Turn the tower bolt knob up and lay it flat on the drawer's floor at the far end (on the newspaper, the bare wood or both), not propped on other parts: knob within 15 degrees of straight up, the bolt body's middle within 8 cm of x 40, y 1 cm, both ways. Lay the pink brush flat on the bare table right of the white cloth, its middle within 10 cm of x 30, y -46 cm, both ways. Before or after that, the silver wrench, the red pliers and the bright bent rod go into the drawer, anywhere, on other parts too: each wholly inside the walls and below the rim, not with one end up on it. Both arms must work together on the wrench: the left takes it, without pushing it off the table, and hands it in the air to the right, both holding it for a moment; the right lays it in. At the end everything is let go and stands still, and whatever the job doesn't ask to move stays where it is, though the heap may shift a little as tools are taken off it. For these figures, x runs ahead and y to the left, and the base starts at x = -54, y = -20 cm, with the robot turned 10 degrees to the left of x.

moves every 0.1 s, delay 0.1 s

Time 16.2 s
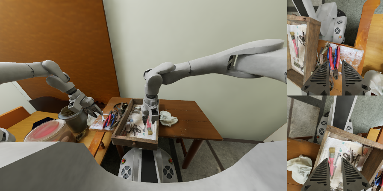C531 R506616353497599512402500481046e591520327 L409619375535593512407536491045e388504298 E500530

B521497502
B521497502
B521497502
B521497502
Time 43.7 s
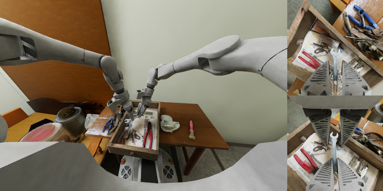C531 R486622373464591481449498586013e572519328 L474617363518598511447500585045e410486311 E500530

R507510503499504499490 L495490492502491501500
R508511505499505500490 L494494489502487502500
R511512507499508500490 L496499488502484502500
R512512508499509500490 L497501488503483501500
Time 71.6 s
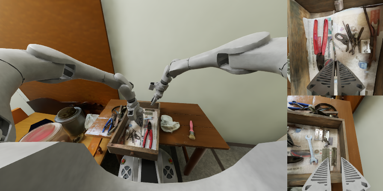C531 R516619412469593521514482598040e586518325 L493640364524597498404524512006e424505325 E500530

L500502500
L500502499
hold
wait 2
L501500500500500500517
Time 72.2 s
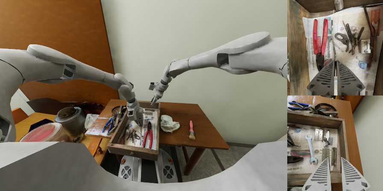C531 R516619412469593521514482598040e586518325 L492641364524597498404524512006e424505325 E500530

L500500500500500500517
L500500500500500500509
hold
hold
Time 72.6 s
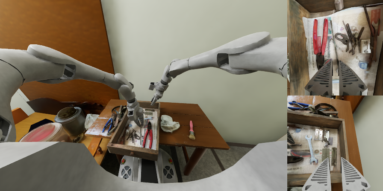C531 R516619412469593521514482598040e586518325 L493641364524597498404524512021e425505325 E500530

hold
L500496500
L500491500
L500477500
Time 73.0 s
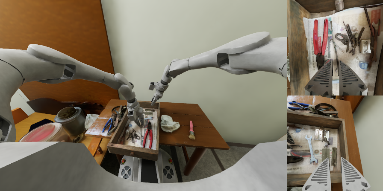C531 R516619412469593521514482598040e586518325 L493640364524597498404524512021e424503324 E500530

L499465501
L500456502501501500529
L500453503501501500529
L500463503501500500514
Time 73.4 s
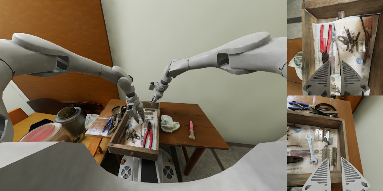C531 R516619412469593521514482598040e586518325 L493627364524597497404524512041e422497322 E500530

L499475503
L500487501
L500494500
L500497499e497503500
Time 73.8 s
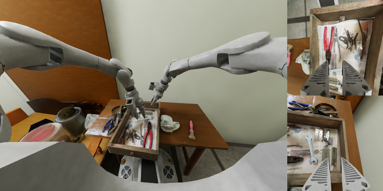C531 R516619412469593521514482598040e586518325 L493619364524597498404524511049e421492320 E500530

L500498500
hold
hold
hold
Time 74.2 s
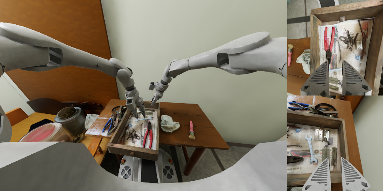C531 R516619412469593521514482598040e586518325 L493619364524597498404524511049e420493320 E500530

hold
hold
hold
hold
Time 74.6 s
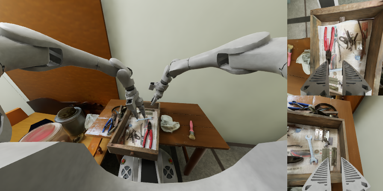C531 R516619412469593521514482598040e586518325 L493619364524597498404524512049e420493320 E500530

hold
hold
hold
hold
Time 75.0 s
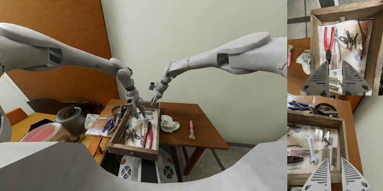C531 R516619412469593521514482598040e586518325 L493619364524597498404524512049e420493320 E500530

hold
hold
hold
hold
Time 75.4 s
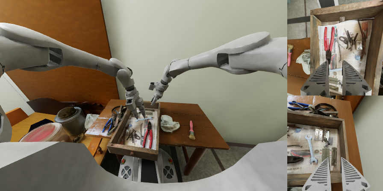C531 R516619412469593521514482598040e586518325 L493619364524597498404524512049e420493320 E500530

done
